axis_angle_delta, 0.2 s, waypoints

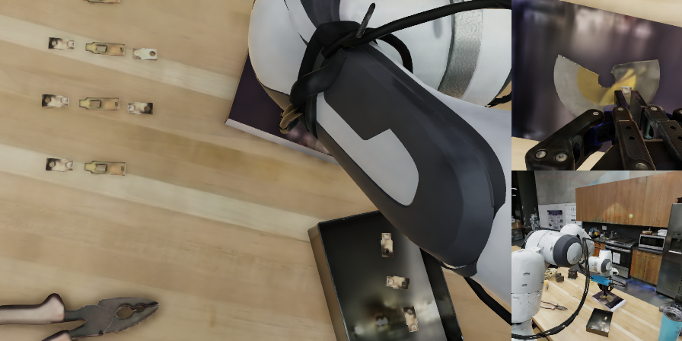R 597 -57 34, 0 -3 -100, 15 99 -3, 11. Camera 297 206 695, 27 -27 -92, -7 -96 26

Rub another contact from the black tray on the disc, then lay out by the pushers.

position: -0.4 0.4 -0.4; rotation: 0.06 -0.01 -1.00 29.5; gripper: 0.0
